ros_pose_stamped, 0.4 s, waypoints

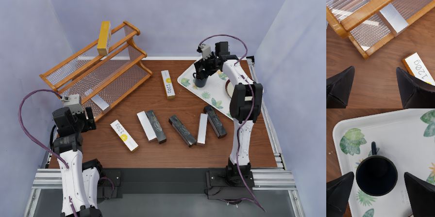R 557 -213 104, 52 42 -74, 64 -77 1, 86. L 221 364 173, 80 15 -58, 18 -98 0, 69. Camera -168 16 966, 49 -1 -87, 0 -100 1
right_pose: {position: {x: 0.5565, y: -0.2134, z: 0.1044}, orientation: {x: -0.877, y: -0.317, z: -0.341, w: 0.118}}
right_gripper: {position: 0.0860}
left_pose: {position: {x: 0.2213, y: 0.3639, z: 0.1727}, orientation: {x: -0.884, y: -0.082, z: -0.458, w: 0.043}}
left_gripper: {position: 0.0690}

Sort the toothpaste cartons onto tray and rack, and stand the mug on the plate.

right_pose: {position: {x: 0.5595, y: -0.2100, z: 0.0714}, orientation: {x: -0.883, y: -0.317, z: -0.326, w: 0.118}}
right_gripper: {position: 0.0861}
left_pose: {position: {x: 0.2212, y: 0.3641, z: 0.1725}, orientation: {x: -0.884, y: -0.082, z: -0.458, w: 0.043}}
left_gripper: {position: 0.0701}
